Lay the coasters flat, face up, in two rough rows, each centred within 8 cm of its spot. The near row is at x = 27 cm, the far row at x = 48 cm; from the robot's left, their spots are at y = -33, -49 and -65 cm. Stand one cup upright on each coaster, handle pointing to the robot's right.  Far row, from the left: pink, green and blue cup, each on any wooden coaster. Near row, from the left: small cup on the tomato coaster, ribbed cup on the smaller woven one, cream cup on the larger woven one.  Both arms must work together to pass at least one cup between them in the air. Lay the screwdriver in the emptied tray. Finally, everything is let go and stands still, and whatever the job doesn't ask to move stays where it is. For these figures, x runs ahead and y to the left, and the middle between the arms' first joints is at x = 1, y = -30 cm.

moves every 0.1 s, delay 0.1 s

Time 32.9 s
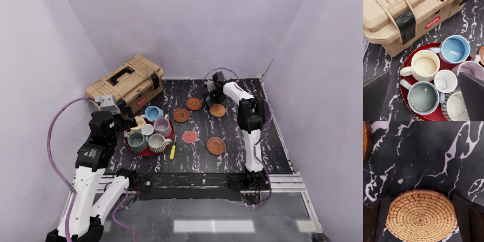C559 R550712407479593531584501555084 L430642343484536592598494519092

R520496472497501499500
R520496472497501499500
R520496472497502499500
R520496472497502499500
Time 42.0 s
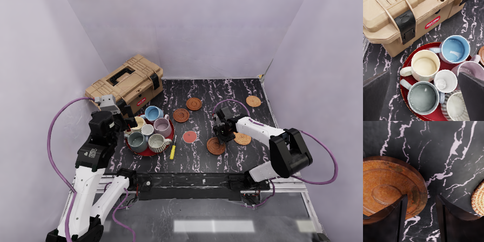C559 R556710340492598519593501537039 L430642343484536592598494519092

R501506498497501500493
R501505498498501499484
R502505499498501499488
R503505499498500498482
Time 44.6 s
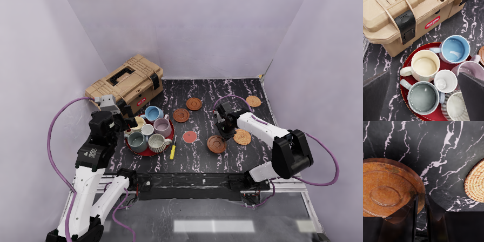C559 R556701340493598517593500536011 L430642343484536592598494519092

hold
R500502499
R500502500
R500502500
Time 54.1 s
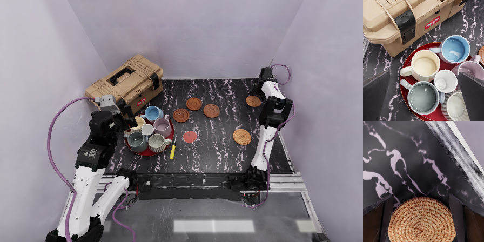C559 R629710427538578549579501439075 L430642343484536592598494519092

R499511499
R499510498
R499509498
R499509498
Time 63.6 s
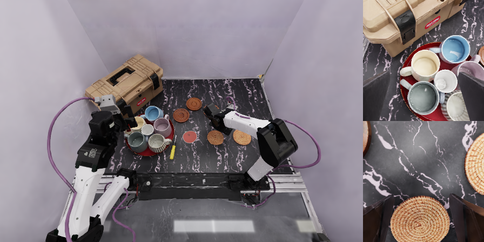C559 R556699362539578549581497441075 L430642343484536592598494519092

R452480534498473507500
R439498537492463507490
R428510541488457506490
R419512547487453506484
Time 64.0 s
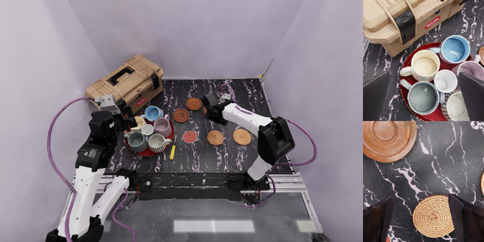C559 R546694370527581552592495460070 L430642343484536592598494519092

R413508550489450508491
R413504547490450507484
R417504540490451506490
R430504529491458504484
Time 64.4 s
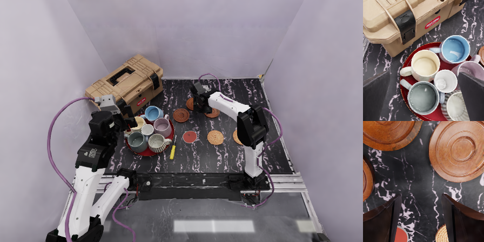C559 R525698386503588547600495503052 L430642343484536592598494519092

R443505520491464503490
R460504508492474502493
R470502504494480503500
R480500498496487503500
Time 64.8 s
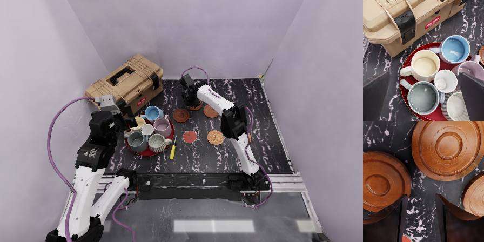C559 R510700395489592538594497534039 L430642343484536592598494519092

R484499497498492504500
R485498498499495505500
R484497500500497506500
R483497502501498506500
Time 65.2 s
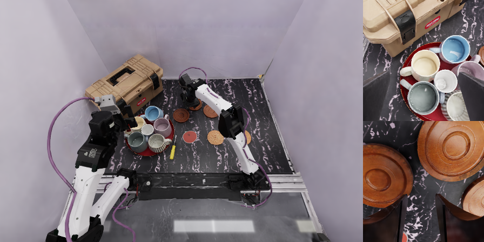C559 R510700394489594533591496541039 L430642343484536592598494519092

R483498503502498506500
R485499503502499506500
R488499503502499505500
R493499504502500504500
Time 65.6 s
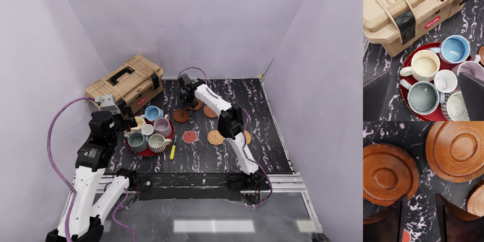C559 R507700393485593533590500543039 L430642343484536592598494519092

R497500504
R500501502
R502502500
R503502499
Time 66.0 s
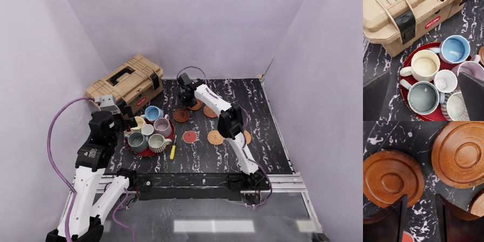C559 R505700394482592534590501543039 L430642343484536592598494519092

R503500499
R502498500
R502498500
R502498500
R502498500
R502498500
R502498500
R501504499
R500509498
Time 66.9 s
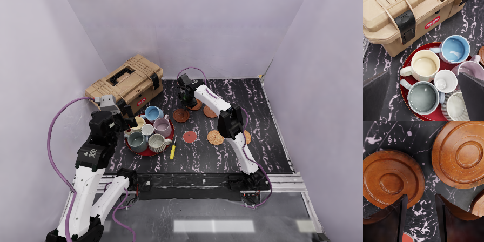C559 R505700394483593534590501543039 L430642343484536592598494519092

R499518498
R497519501
R494513504504500502500
R493504506505500503500
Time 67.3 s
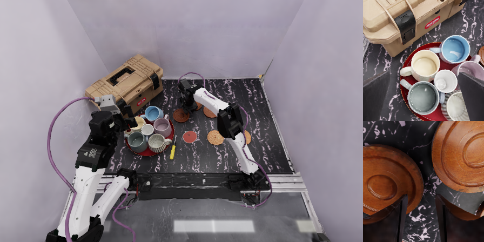C559 R507709392485594530591501542039 L430642343484536592598494519092

R493502507505500502500
R494505505504500501500
R495505504
R496505502
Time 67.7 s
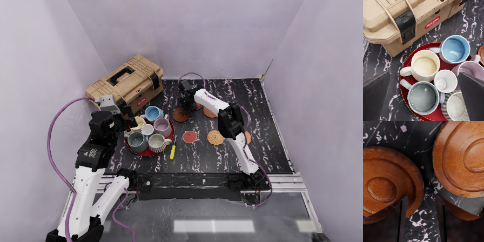C559 R506709393483593533591502542039 L430642343484536592598494519092

R497505501
R497504501
R497505500501500499493
R497505500501500499493
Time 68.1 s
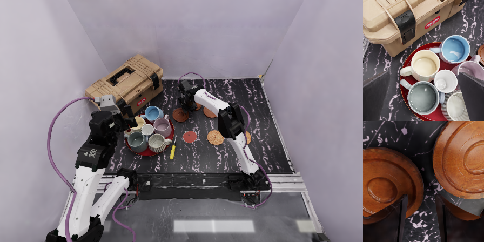C559 R506709393483593533591502542038 L430642343484536592598494519092

R498505500501500499484
R500504500500500499489
R501505500500500499482
R504505500499500499489
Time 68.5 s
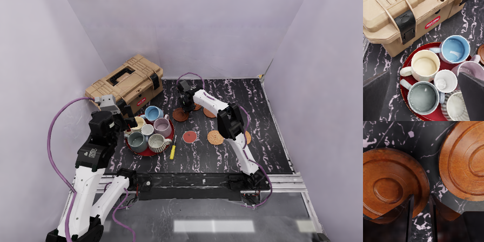C559 R504709393482592535590501543021 L430642343484536592598494519092

R504505500499500499486
R503504498498500499493
R503505497498500499489
R502505497498500499489
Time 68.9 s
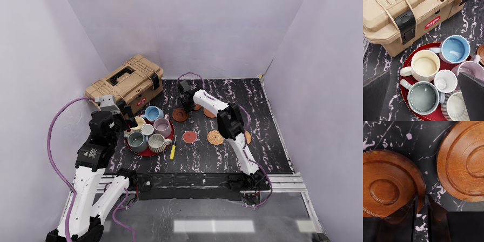C559 R504709394483592536591501542012 L430642343484536592598494519092

R502502498498500499489
R501499499
R500491500
R498484502
R497477503
R496471504
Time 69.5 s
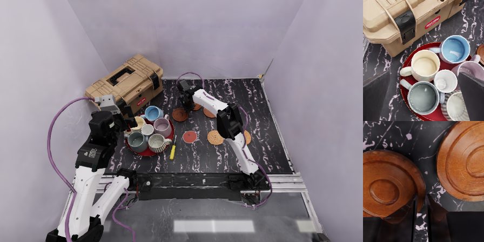C559 R504709394484593534591500542012 L430642343484536592598494519092

R497469504
R497469503
R499476501
R499483499
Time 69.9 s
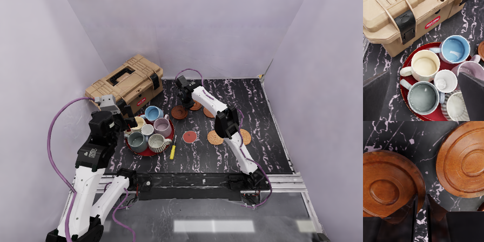C559 R503704396484593534591500542012 L430642343484536592598494519092

R500487499
R498487501
R497486503
R496486503502499503490
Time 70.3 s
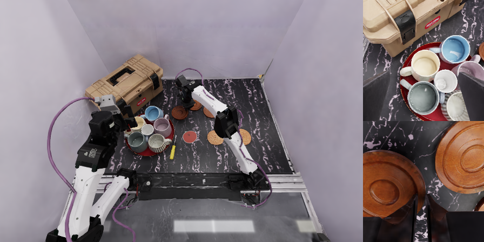C559 R504703394486593532591499542012 L430642343484536592598494519092

R496487504502499503490
R497490502
R497492501
R498495500
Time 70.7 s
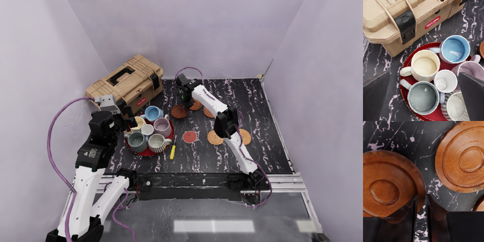C559 R503701395484593534591500542012 L430642343484536592598494519092

R499497499
R499497500
R500497500
R500497501
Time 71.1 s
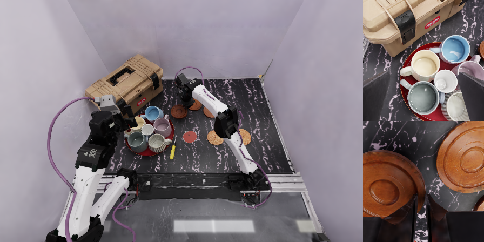C559 R503701395483593533590501543012 L430642343484536592598494519092

R500498501
R500498501
hold
R500498501
R500498501
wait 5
R505496504502502501490
R509492507503502502490
R526485508504505502490
R541475509505507503490
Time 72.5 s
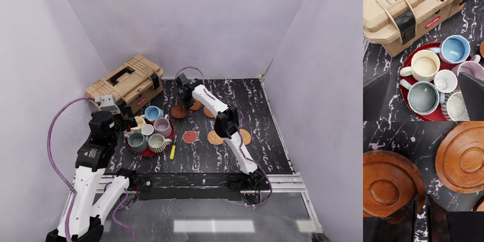C559 R504702395484593533591501542011 L430642343484536592598494519092

R558466510506509504490
R567461514509510505490
R574470511507510504490
R577484505505510502490
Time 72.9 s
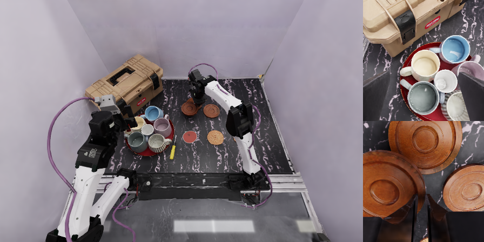C559 R523694397487592536595501532011 L430642343484536592598494519092

R577496500502509500490
R577504497500509500490
R576503498500508500490
R576500500502508501490
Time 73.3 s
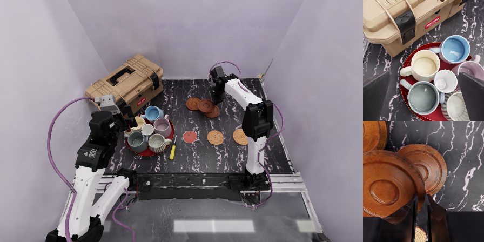C559 R550693397493593537598500519011 L430642343484536592598494519092

R576498503504508501490
R576498505505508501490
R574504504504508500490
R573511502503507500490
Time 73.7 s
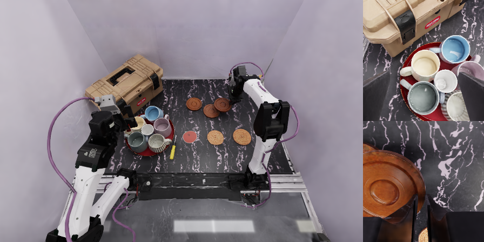C559 R576692398498592538600500506011 L430642343484536592598494519092

R561522496500506501490
R550529492498504501490
R526535494
R509540497
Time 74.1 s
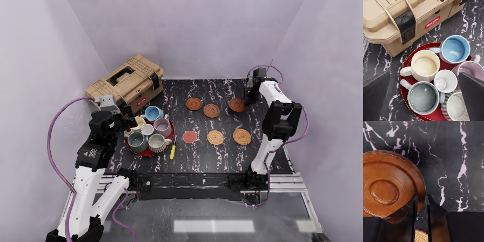C559 R600696396503592538600500494011 L430642343484536592598494519092

R495539499499497501490
R493536501499497502490
R493532501
R493530501
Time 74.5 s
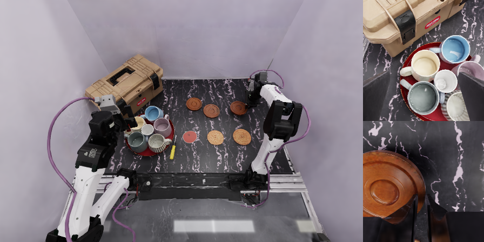C559 R601702396502592539600500495011 L430642343484536592598494519092

R493527499
R493524498
R494521498498498501517
R493519497498498501517
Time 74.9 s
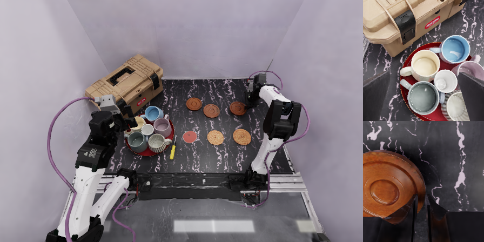C559 R601704397502592540600500495012 L430642343484536592598494519092

R493519496497498501516
R494518495497498501500
R495513496497499501500
R497506498
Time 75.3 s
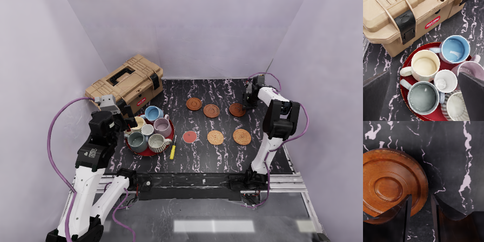C559 R600708396501592539600501496027 L430642343484536592598494519092

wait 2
R500493503
R500486507
R500469508
R501453509
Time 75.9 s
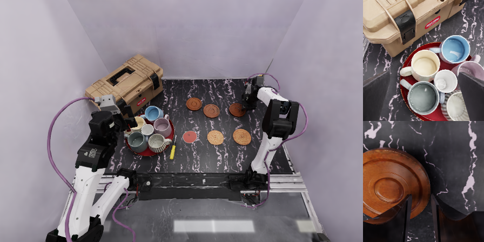C559 R599708397500593538600501496027 L430642343484536592598494519092

R489445513503498500500
R477447515506495500500
R451467514505491500500
R433482513505487500500
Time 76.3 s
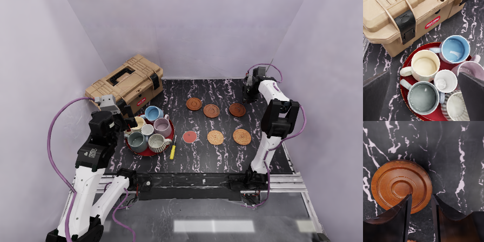C559 R594696404499590543600501502027 L430642343484536592598494519092

R421490514505486501500
R419493517506486501500
R421497521507487502505
R423499524507487502505
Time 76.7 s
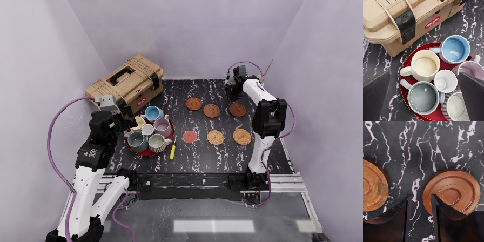C559 R570696405490590543598501520028 L430642343484536592598494519092

R424499525508488503507
R423497527509487503500
R430494526509489504506
R436492526509490504500
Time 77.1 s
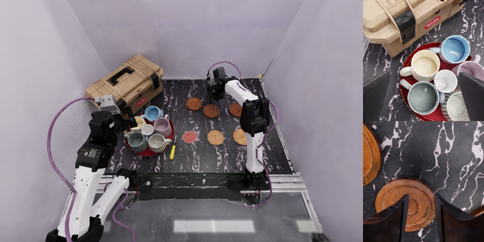C559 R544701410482588544593501537036 L430642343484536592598494519092

R454490521507493504500
R468489518506496503500
R486488512504499502500
R496487509503501501500
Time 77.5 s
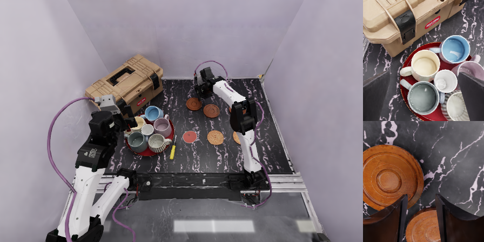C559 R528702415475585546589501546038 L430642343484536592598494519092

R501488505
R502488504
R503490503
R503490503
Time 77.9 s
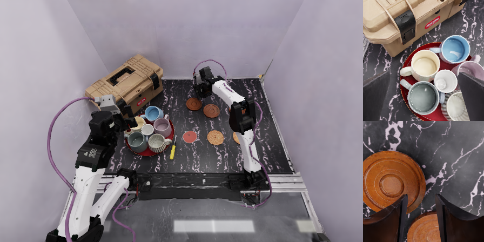C559 R527701416474584547588501547038 L430642343484536592598494519092

R503491503
R503493502
R503496501
R503498500
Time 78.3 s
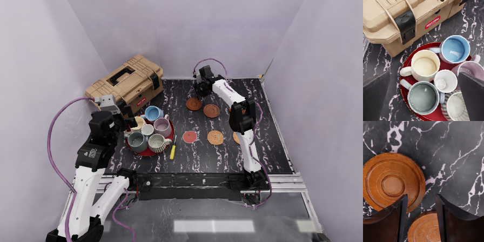C559 R527700417474584548588501547038 L430642343484536592598494519092

R502498500
R501497501
R500497501
R500497501
R500498501
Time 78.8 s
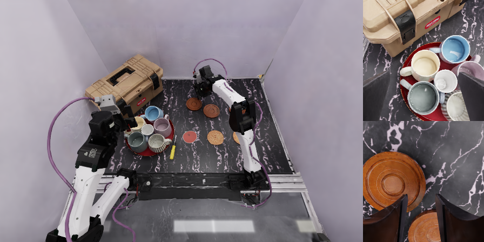C559 R527699417474584547589502546038 L430642343484536592598494519092

R500498501
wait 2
R500505500
R500511500
R499521501
R499531500
R500531500
R500527501
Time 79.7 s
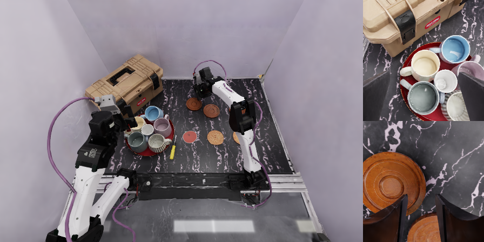C559 R527703416474584547589502546038 L430642343484536592598494519092

R500520503
R499517503
R500516502
R501516500
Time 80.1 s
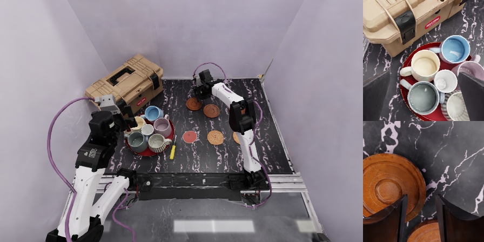C559 R527706417473583548589502546038 L430642343484536592598494519092

R501515499
R501515498
R501516498499500500494
R502516498499500500494
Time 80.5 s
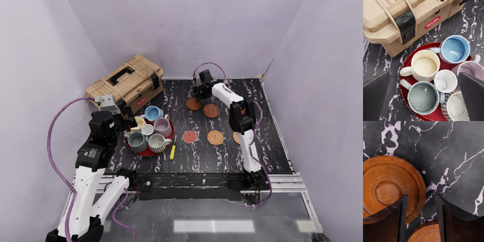C559 R527706417473583549589501546038 L430642343484536592598494519092

R502514497499500499484
R500507499500500500488
R500505500499500500481
R502505498499500499489
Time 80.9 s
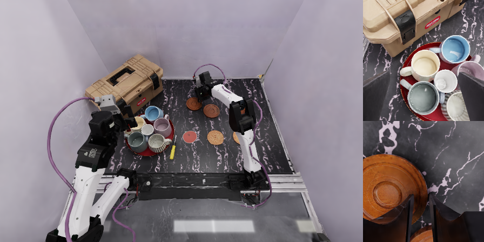C559 R527709417473583549589502546021 L430642343484536592598494519092

R502505497498500499488
R501505497498500499494
R502505497498500499490
R502505497498500499490
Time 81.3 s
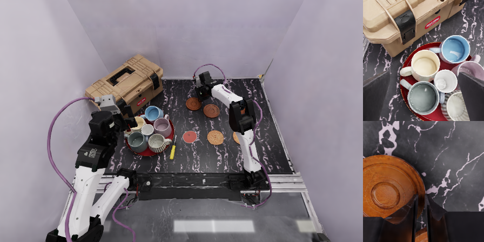C559 R527709418473582550589502546011 L430642343484536592598494519092

R501502498498500499490
R501499499
R500491501
R499484502
R498477504
R498471505
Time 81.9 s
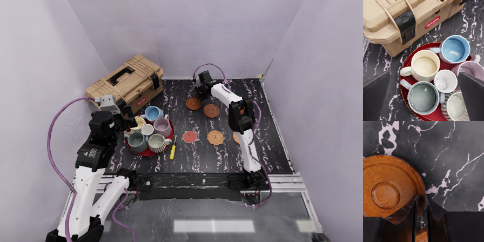C559 R526708418473584548589502546010 L430642343484536592598494519092

R498468506
R498468506
R498473505
R498479504
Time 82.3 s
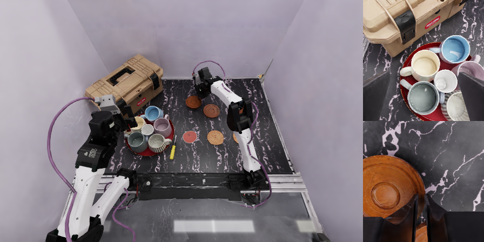C559 R526704419474585546589502546010 L430642343484536592598494519092

R498483504
R498484504503500501491
R498482506504500501491
R497480507505500502491
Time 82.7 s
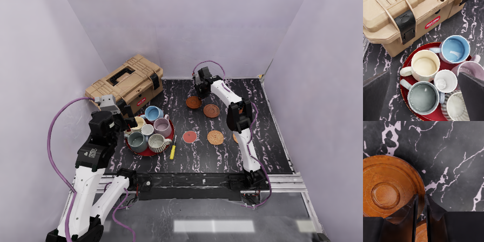C559 R527705418475586544589502546010 L430642343484536592598494519092

R497481507505500502491
R498486505504500501491
R499488504503500501491
R499489504503500501491
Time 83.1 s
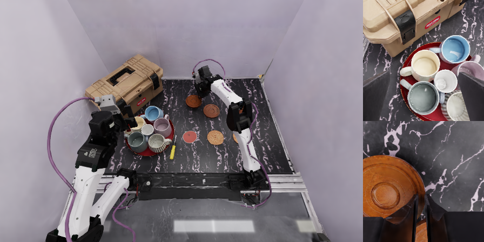C559 R526702419474585546589502546010 L430642343484536592598494519092

R499490503
R499494501
R499494500
R500494501
R500495501
R500495501
R500495500
R500495500
R500495500
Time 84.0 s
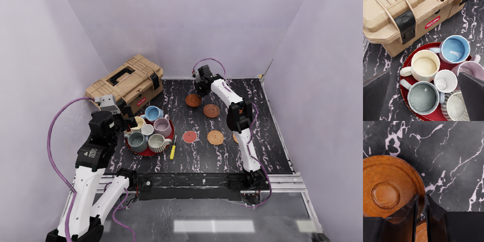C559 R526701420474584547589502546010 L430642343484536592598494519092

R500497500
hold
R500505499
R501507498
